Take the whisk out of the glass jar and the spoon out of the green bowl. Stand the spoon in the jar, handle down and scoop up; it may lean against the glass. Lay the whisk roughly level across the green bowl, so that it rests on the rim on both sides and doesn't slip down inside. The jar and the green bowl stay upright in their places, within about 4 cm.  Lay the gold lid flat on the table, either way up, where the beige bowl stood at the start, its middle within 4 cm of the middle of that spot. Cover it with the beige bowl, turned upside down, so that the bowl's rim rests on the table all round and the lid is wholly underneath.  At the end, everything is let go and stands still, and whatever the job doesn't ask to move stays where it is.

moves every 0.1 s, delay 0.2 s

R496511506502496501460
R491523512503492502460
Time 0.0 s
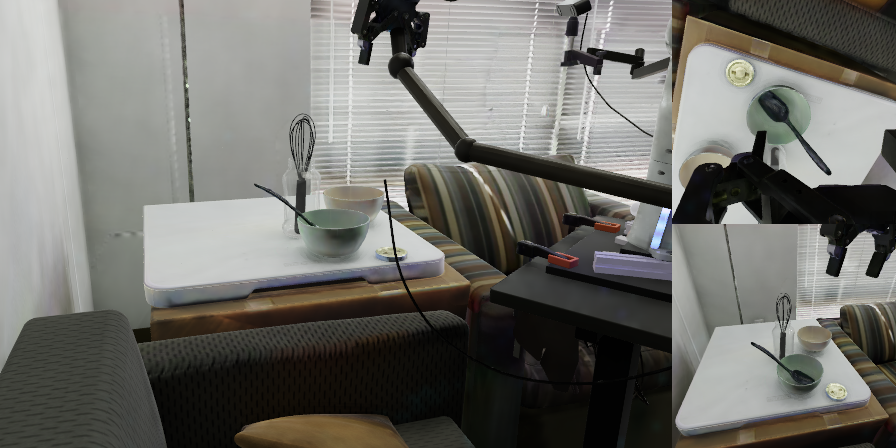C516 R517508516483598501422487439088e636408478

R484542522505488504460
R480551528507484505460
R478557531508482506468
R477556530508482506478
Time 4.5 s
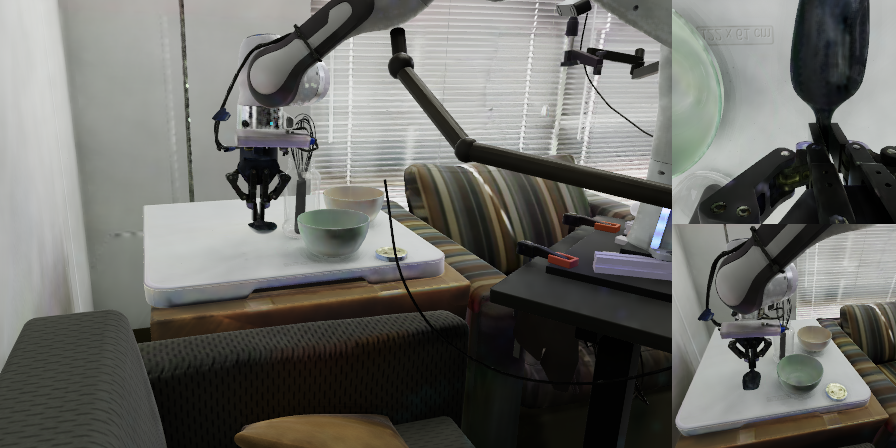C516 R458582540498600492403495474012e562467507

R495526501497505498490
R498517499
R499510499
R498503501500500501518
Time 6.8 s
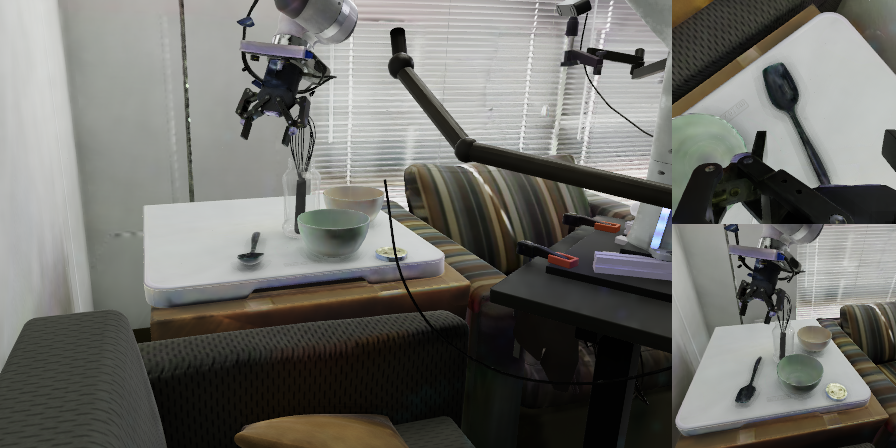C516 R462542549473586456408491539088e577446520

R530473533484519507500
R534481539485519507500
R538494544485518507500
R538500546485518507500
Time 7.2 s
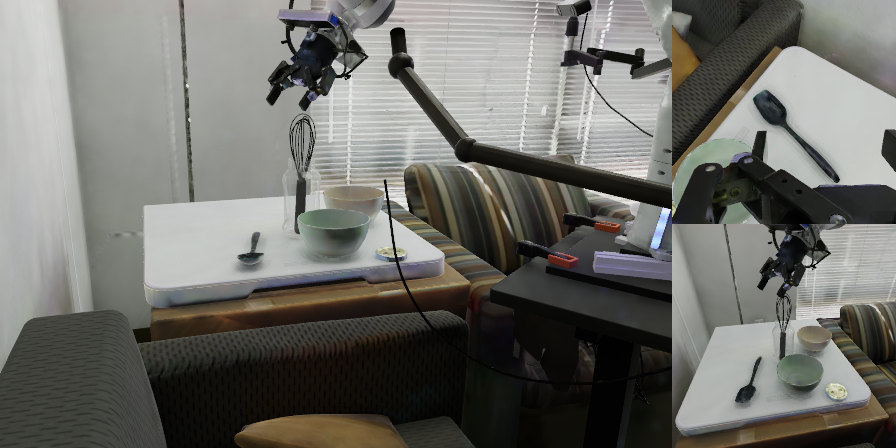C516 R472526562452571448424496565088e589436525

R536512546485518507500
R534519543485518507500
R525525532488515506500
R518525524491512505500
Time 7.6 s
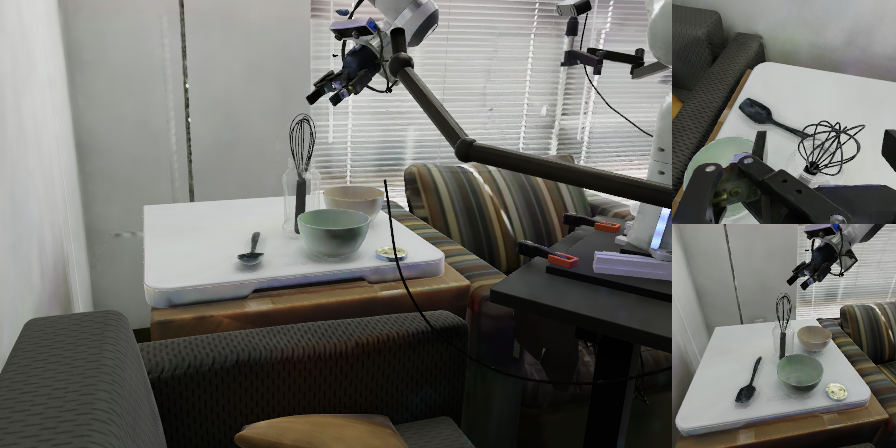C516 R488528582432553450445507583088e599435532

R506513510496506502500
R500503503
R497497500
hold
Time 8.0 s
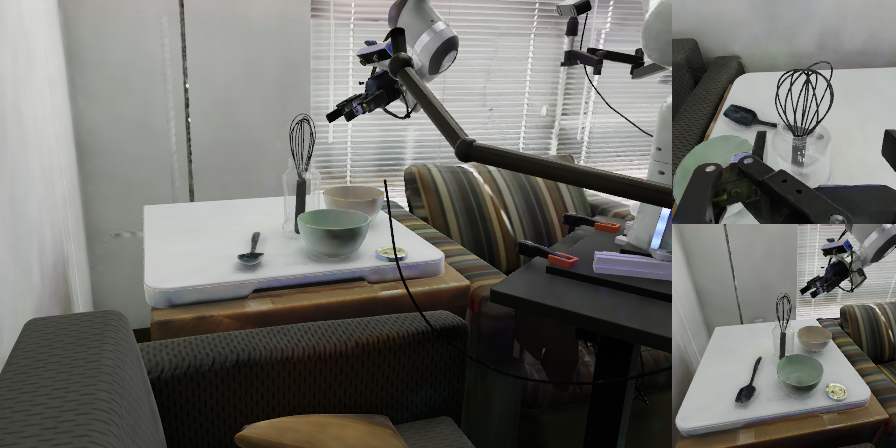C516 R494536590422544455456513589088e601438539

R502502501
hold
hold
hold
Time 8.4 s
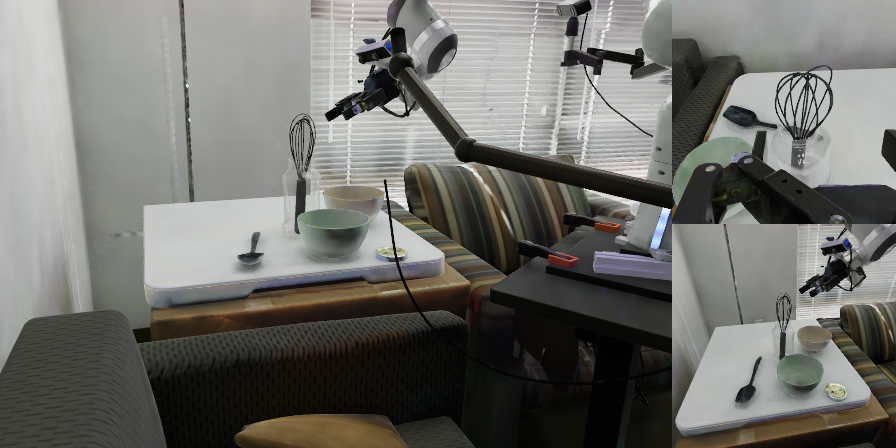C516 R494535590423545455456514589088e601438538

R491505492500500501500
R483510484499500502500
R472516480
R469517483
R473513488
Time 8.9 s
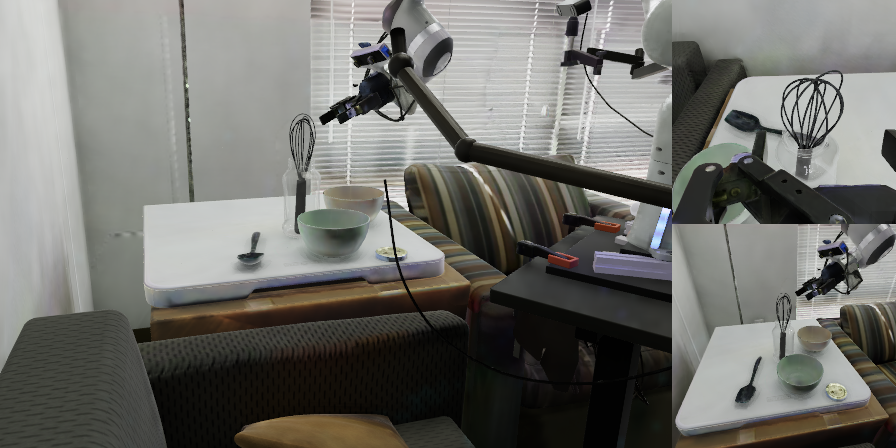C516 R490538586422543454455514588088e599439538

R479511491
R487507495
R491504497
R495502499500501500460
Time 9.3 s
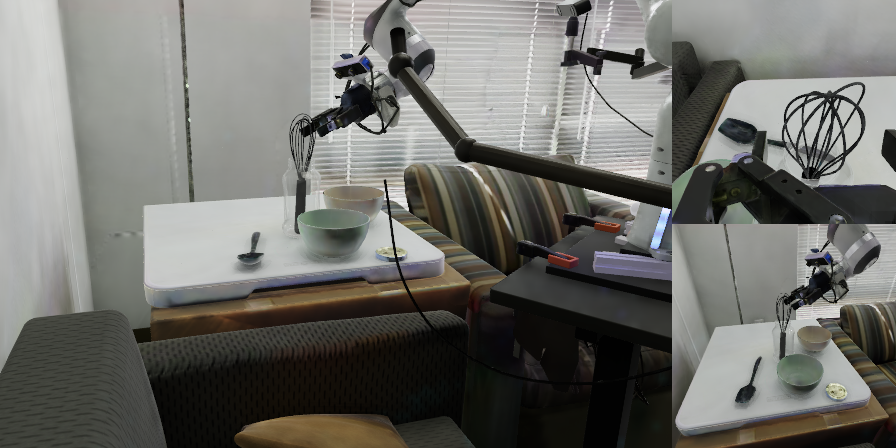C516 R480543580422543454456514589088e594443538

R497501500500501500460
R498500500500500501460
R498500500500500501460
R499500500499500500460
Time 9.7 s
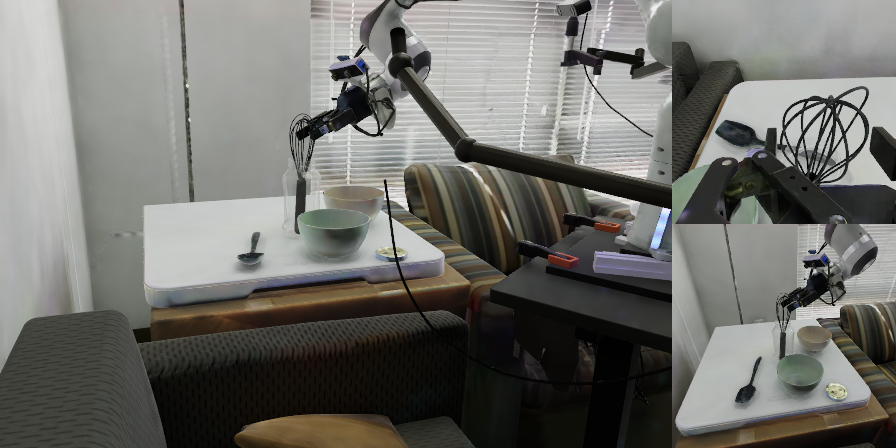C516 R478544579422543455456513589070e593444538

R499500501499501500460
R499500501500501500460
R500488503
R501476504
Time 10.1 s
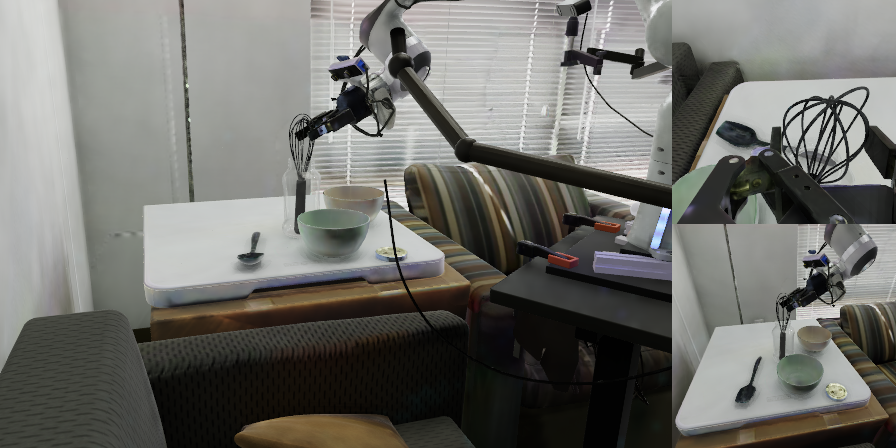C516 R478544579422543455456514589067e594444538

R503454507
R505443508
R505437510
R505438510
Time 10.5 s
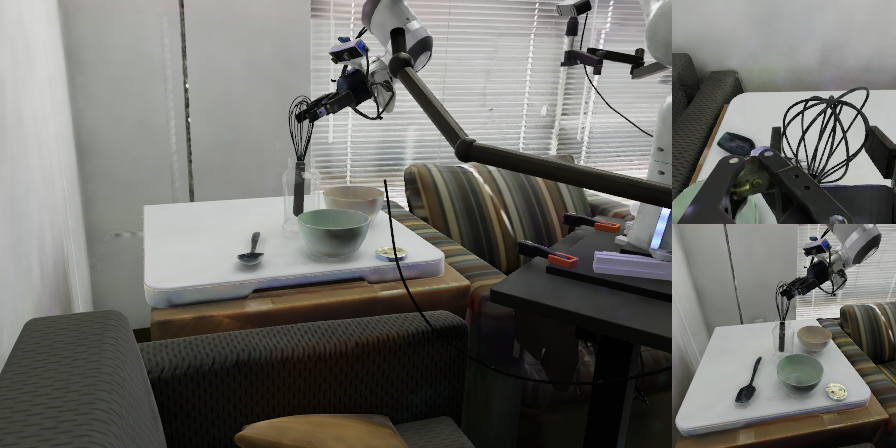C516 R478531582421543456457513589067e596439535

R504441509
R505442508500499499490
R506472494507494496490
R508500481513490492490
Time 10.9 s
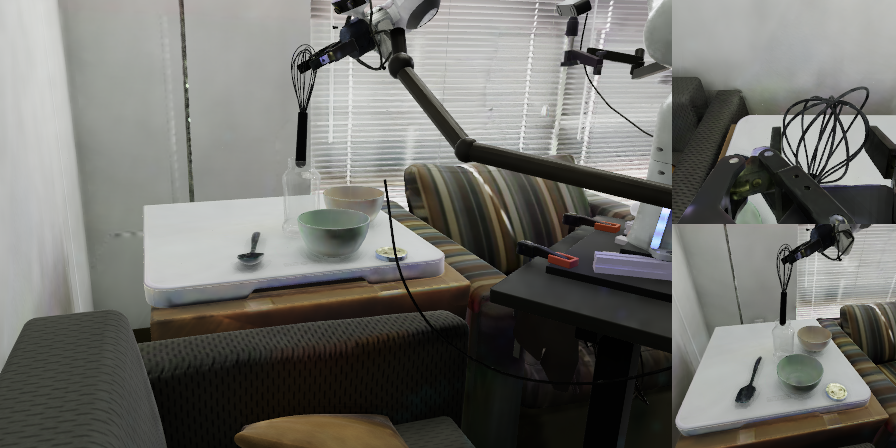C516 R479504586421543456456512589067e602431530

R507528468518488489490
R509533466521487489490
R514542465523486487490
R500500500500500500490
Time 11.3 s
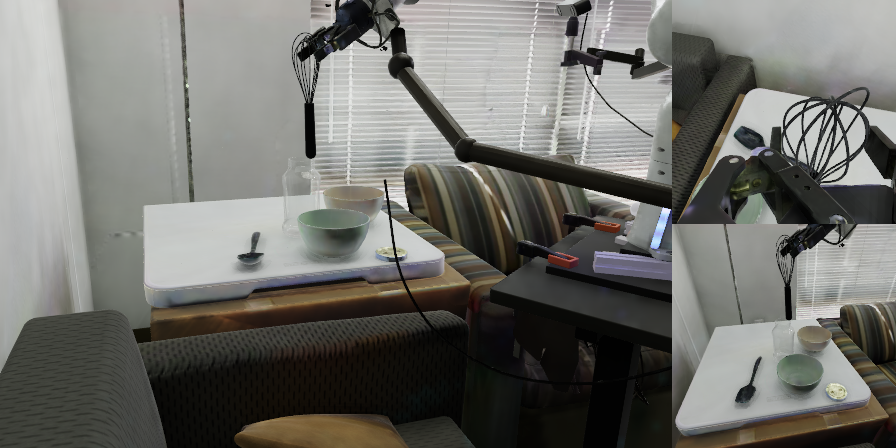C516 R481503577433559455444499583067e602426524

R500500500500500500490
R501484507500497504490
R505509493502498496490
R495503495
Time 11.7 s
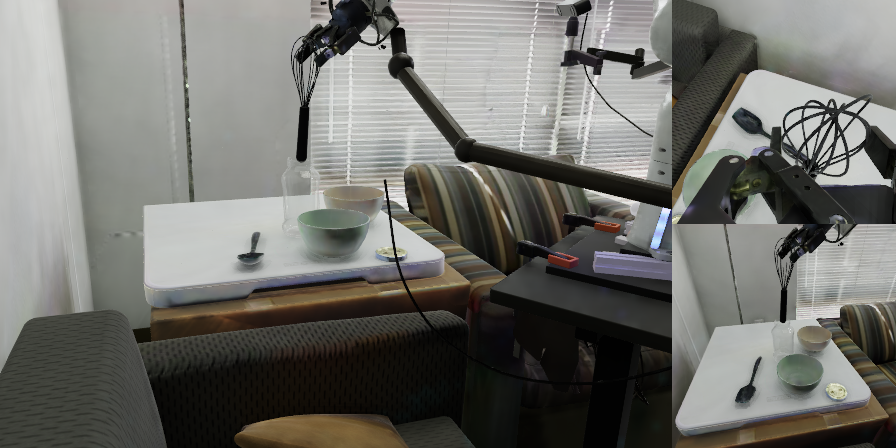C516 R482505574437565457438493578067e602424521

R501498502
R503498502
hold
hold
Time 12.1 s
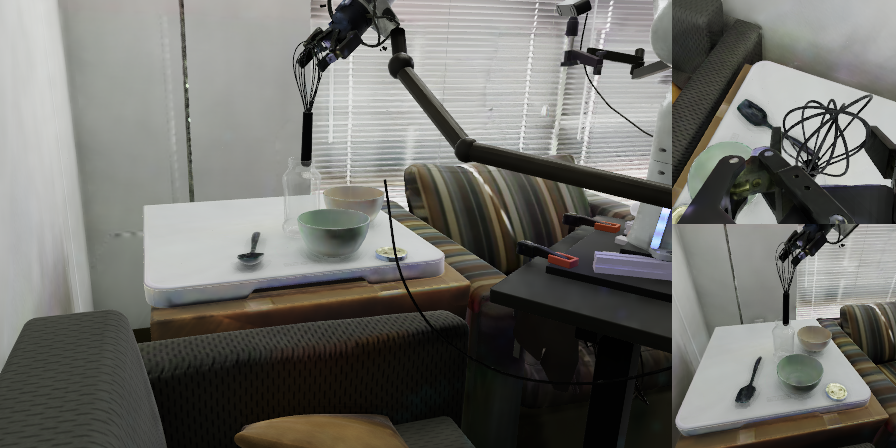C516 R482507573439566457438493578067e602424521

hold
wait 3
R501487499
R501473498
R504462485504498498490
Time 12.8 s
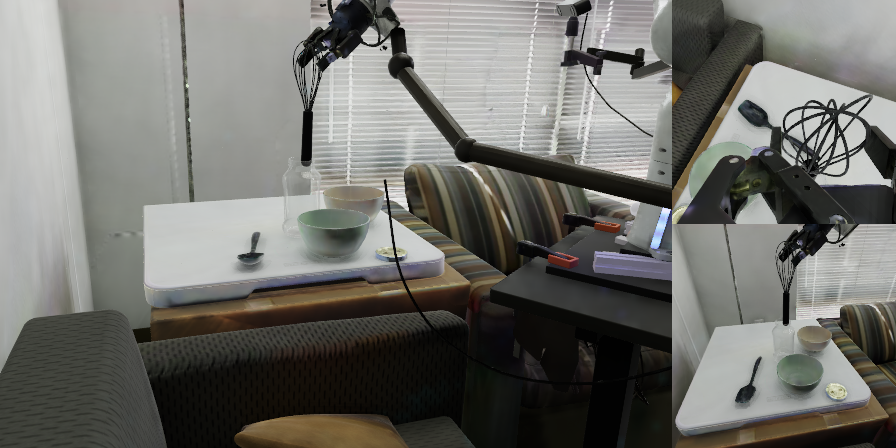C516 R482506573439566457438493578067e603423520

R507464474508496495490
R509484452514494490490
R510501440520492487490
R511515435522492485490
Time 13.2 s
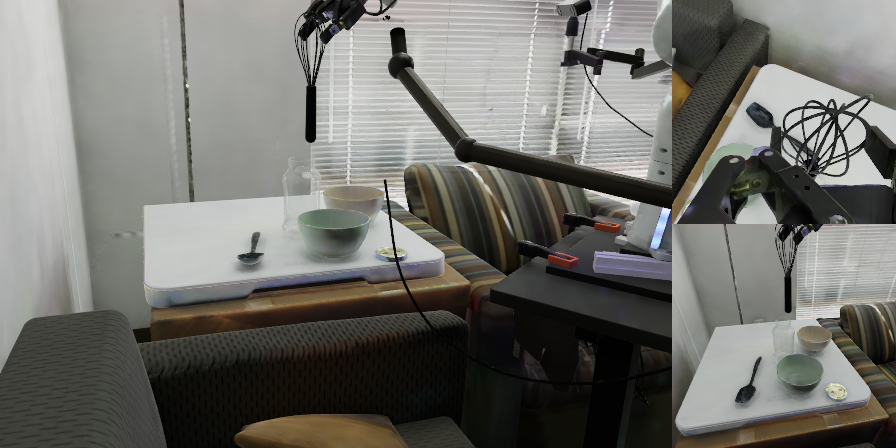C516 R484492565444572460434490574067e608418512

R510514439522492486490
R511525454522492486490
R508536464522492487490
R505549474522491487490
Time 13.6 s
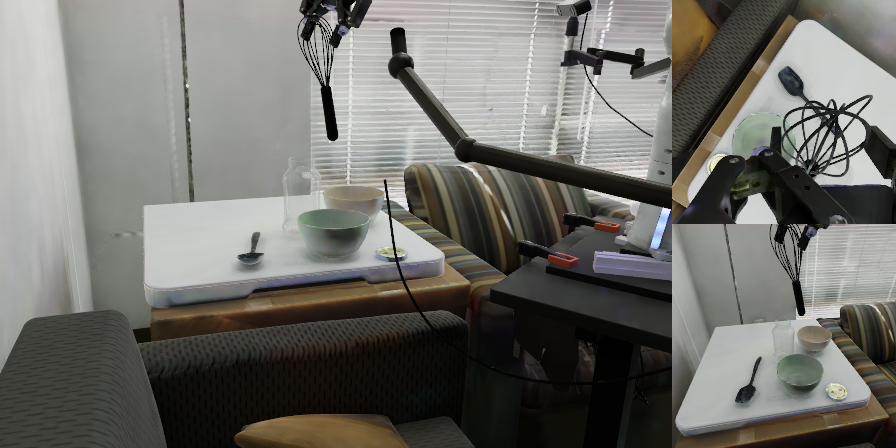C516 R489496538464591480422482560067e615412497

R503553480522491487490
R502559488522492486490
R500563491522492486490
R499565494522492487490
